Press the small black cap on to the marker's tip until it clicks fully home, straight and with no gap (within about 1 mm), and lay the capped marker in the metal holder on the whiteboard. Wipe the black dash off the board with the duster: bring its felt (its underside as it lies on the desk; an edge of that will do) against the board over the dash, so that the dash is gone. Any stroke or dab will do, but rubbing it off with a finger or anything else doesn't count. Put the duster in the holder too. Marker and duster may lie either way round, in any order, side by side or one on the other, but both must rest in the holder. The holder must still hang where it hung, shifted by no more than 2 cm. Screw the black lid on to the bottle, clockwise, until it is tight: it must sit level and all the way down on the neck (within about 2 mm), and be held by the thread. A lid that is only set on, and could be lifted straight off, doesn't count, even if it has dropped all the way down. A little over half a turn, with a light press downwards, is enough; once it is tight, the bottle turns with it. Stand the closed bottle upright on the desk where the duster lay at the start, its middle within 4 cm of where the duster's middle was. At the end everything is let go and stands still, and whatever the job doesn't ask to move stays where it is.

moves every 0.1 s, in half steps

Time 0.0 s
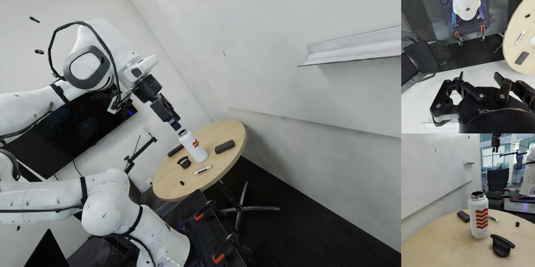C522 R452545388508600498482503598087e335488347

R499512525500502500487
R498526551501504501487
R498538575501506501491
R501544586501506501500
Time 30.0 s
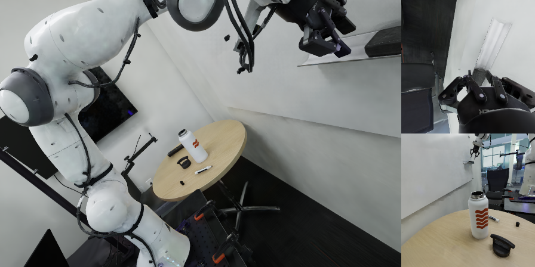C522 R555541352544588519565454560046e409478363

R404512570486464494500
R405510568485464492500
R407510567485464492500
R407508567485464492500
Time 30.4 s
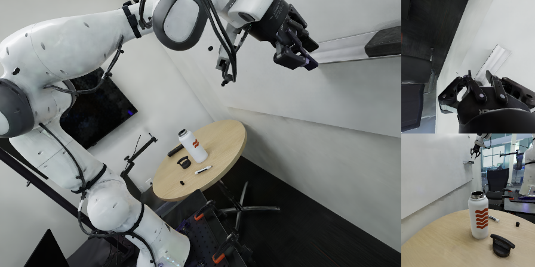C522 R544543363543588519552459575046e397475359

R408508566485464492500
R411508563485466492500
R413510562485466492500
R414510560485466492500
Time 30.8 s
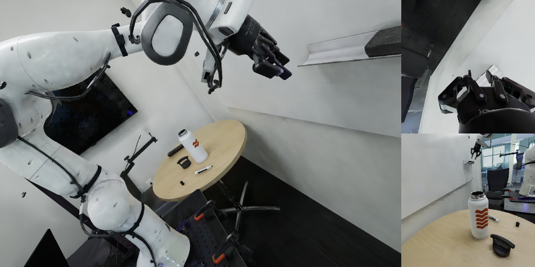C522 R533544374543589518536465586046e387474354

R416510559483466494500
R416510559483466494500
R417510558483466494500
R419510556483466491500
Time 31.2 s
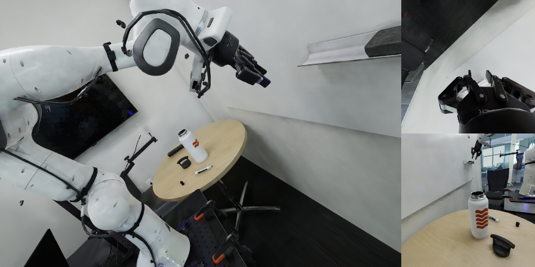C522 R521546384542589518519472594046e378474350

R420510555483466491500
R421510554483466494500
R421510554483466494500
R423510552483466494500
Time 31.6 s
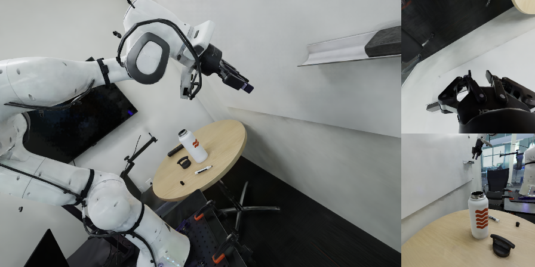C522 R510548395542589517500481598046e371475347

R423510552483466494500
R423510552483466494500
R424510551483468494500
R424510551482468495500
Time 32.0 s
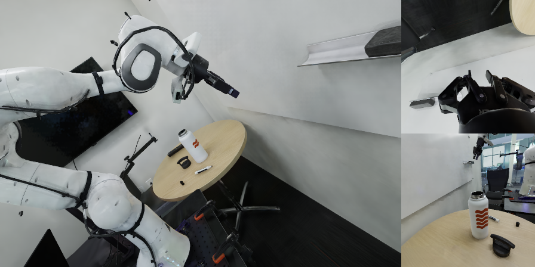C522 R499550405542589517482490598046e365476344

R424510551482466495500
R424510551482466495500
R426510549480466496500
R426510547480468496500
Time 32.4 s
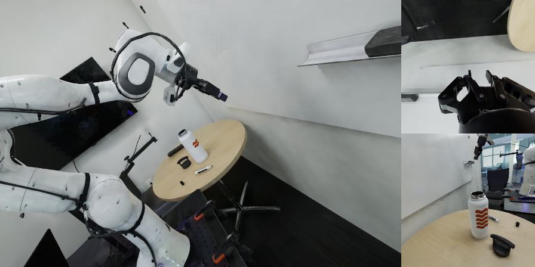C522 R489551415542589517464499593046e362478342

R426510547480468496500
R425510545479468498500
R425510545479468498500
R426508544479468498500
